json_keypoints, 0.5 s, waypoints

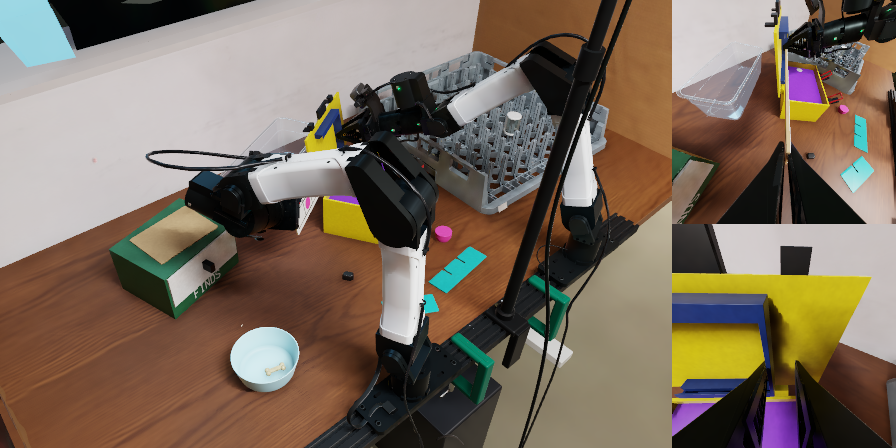R 511 -34 170, 79 49 -36, 53 -85 1, 25. L 347 237 201, 41 -76 -50, -82 -55 16, 3. Camera -356 698 881, 58 -48 -66, -63 -77 0
{"right": {"points": [415.3, -93.1, 213.7, 498.6, -15.2, 170.1, 522.4, -53.4, 170.6]}, "left": {"points": [297.6, 328.0, 261.1, 337.4, 230.4, 202.7, 356.0, 242.7, 199.0]}}

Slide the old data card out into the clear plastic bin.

{"right": {"points": [377.3, -110.7, 233.0, 458.5, -30.7, 189.1, 483.4, -68.9, 189.3]}, "left": {"points": [386.8, 352.6, 324.6, 432.1, 260.0, 262.4, 449.8, 268.7, 265.6]}}
